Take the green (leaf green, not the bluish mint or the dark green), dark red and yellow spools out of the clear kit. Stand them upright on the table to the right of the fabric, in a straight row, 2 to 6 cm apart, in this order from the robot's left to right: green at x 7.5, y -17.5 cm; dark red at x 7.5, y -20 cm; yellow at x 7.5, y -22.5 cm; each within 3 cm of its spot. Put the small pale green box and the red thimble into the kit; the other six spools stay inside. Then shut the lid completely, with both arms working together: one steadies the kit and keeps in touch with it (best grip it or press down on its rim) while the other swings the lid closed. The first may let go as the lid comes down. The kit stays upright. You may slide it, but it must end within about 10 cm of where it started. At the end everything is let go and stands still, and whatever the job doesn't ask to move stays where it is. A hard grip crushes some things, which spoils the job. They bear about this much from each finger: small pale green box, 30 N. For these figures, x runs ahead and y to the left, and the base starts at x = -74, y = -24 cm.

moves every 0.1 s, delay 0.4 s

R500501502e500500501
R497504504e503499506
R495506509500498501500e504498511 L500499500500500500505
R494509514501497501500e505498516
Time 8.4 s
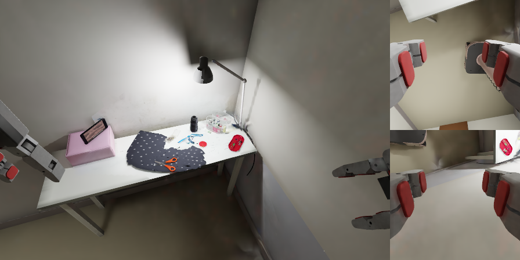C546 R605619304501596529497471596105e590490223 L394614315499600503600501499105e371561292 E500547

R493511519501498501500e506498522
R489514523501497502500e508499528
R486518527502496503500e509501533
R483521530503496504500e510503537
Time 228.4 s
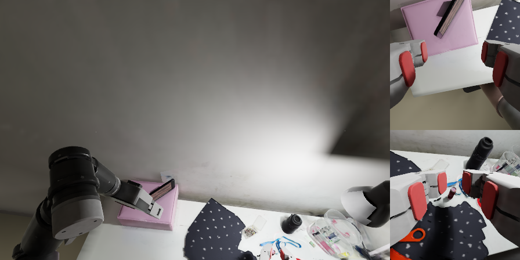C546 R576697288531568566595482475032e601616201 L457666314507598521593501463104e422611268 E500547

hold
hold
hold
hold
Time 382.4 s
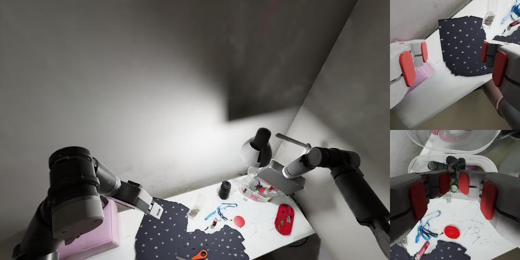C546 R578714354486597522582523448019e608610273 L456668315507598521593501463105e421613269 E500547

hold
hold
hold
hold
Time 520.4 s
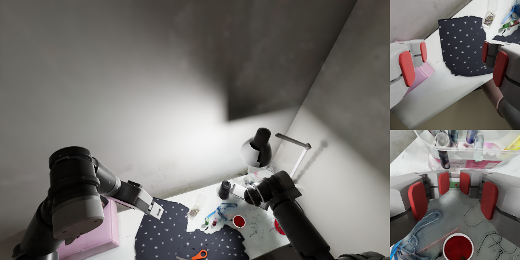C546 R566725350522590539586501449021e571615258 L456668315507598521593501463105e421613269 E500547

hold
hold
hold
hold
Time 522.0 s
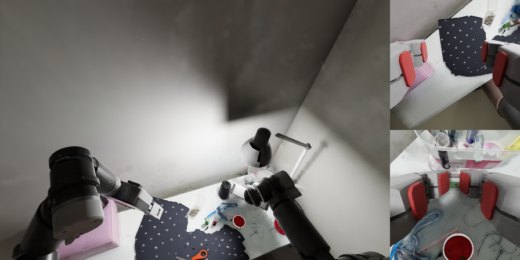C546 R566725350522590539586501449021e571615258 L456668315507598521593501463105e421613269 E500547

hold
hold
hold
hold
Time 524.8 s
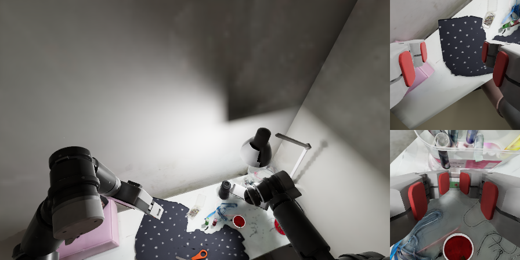C546 R566725350522590539586501449021e571615258 L456668315507598521593501463105e421613269 E500547

R500500500500500500510
R500500500500500500505
hold
hold
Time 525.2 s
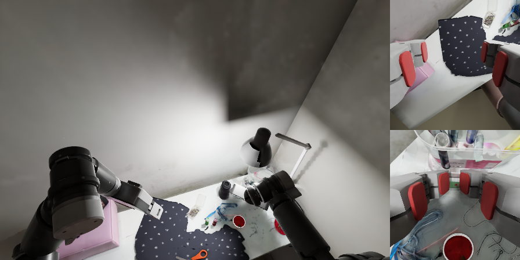C546 R566725350522590539586501449022e571615258 L456668315507598521593501463104e421613269 E500547

hold
hold
hold
hold
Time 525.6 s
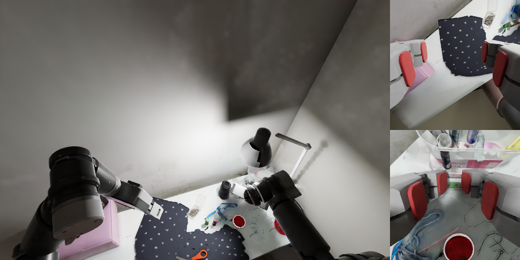C546 R566724350522590539586501449028e571615258 L456668315507598521593501463105e421613269 E500547

hold
hold
hold
hold
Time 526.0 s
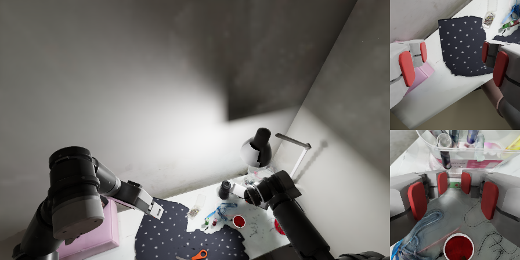C546 R566724350522590539586501449028e571615258 L456668315507598521593501463105e421613269 E500547

hold
hold
hold
hold
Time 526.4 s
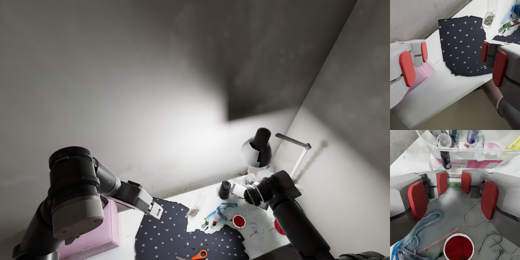C546 R566724350522590539586501449028e571615258 L456668315507598521593501463104e421613269 E500547

hold
hold
hold
hold
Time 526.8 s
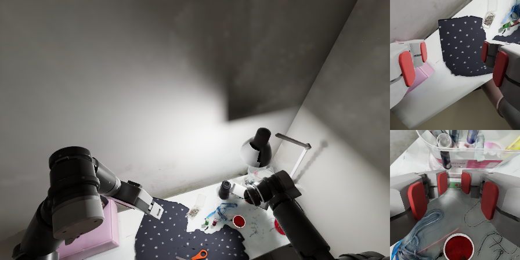C546 R566724350522590539586501449028e571615258 L456668315507598521593501463106e421613269 E500547

hold
hold
hold
hold
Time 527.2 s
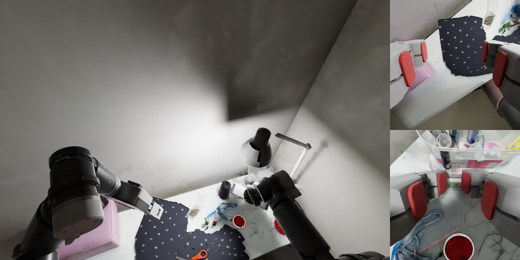C546 R566724350522590539586501449028e571615258 L456668315507598521593501463104e421613269 E500547

hold
hold
hold
hold
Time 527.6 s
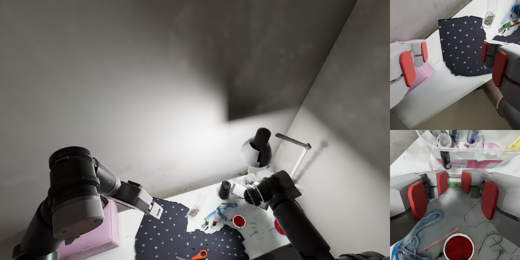C546 R566724350522590539586501449028e571615258 L456668315507598521593501463105e421613269 E500547

hold
hold
hold
hold
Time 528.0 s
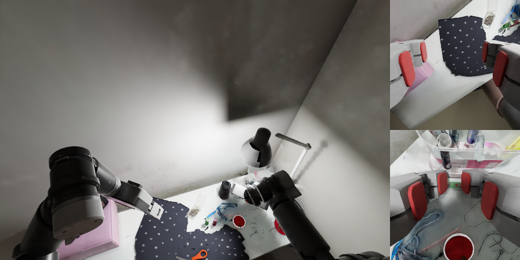C546 R566724350522590539586501449028e571615258 L456668315507598521593501463105e421613269 E500547

hold
hold
hold
hold
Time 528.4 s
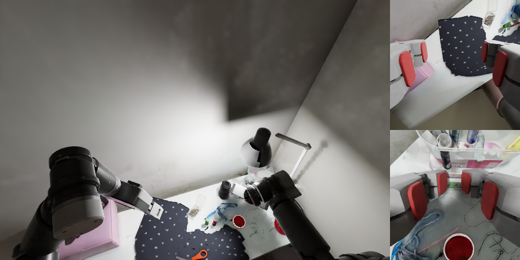C546 R566724350522590539586501449028e571615258 L456668315507598521593501463104e421613269 E500547

hold
hold
hold
hold
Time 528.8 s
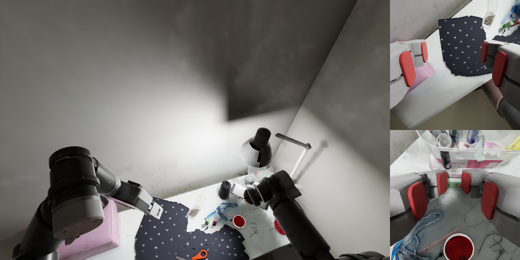C546 R566724350522590539586501449028e571615258 L456668315507598521593501463105e421613269 E500547

hold
R501500501
R501500502
hold
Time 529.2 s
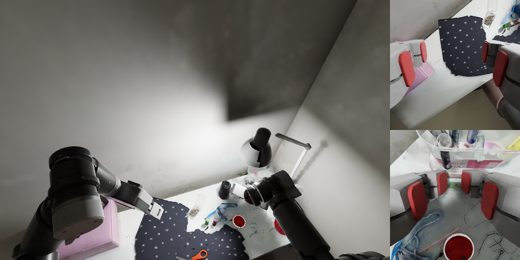C546 R566724350522590539586501449028e571614258 L456668315507598521593501463105e421613269 E500547

R501500501
R501501501
R501501501
R500500500
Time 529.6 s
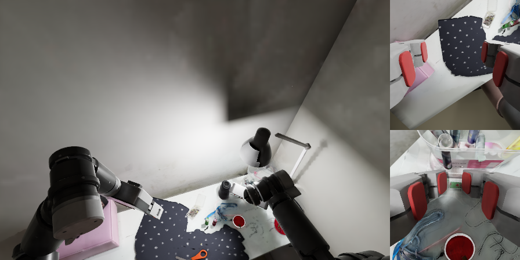C546 R565724351521590539586501449031e571614259 L456668315507598521593501463104e421613269 E500547

R500500500
R505502499
R500498496
R504498495
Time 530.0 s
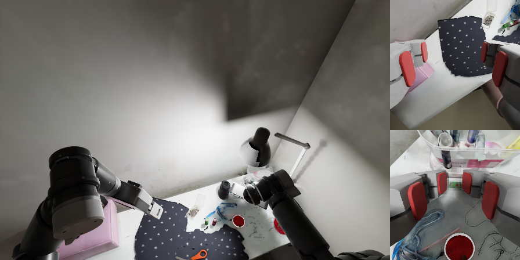C546 R565724350521590539586501450031e571614259 L456668315507598521593501463105e421613269 E500547

R500499496500500500491e501502495
R500501501500500500491
R501502501
R501501502
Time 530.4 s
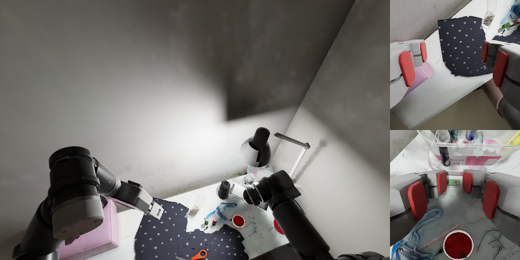C546 R565724349522590538586501449031e571614258 L456668315507598521593501463106e421613269 E500547

R501501502
R501501502
R501502501500499500500
R501502501
